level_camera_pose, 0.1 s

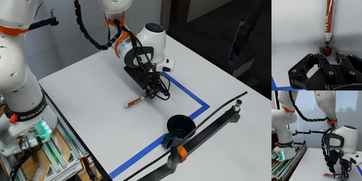R 66 791 721, 0 100 0, -55 0 83, 33. Camera 804, 0 73 68, 100 0 0
R516698430500600500445500583033

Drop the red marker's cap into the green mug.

R516697430500600500445500583034
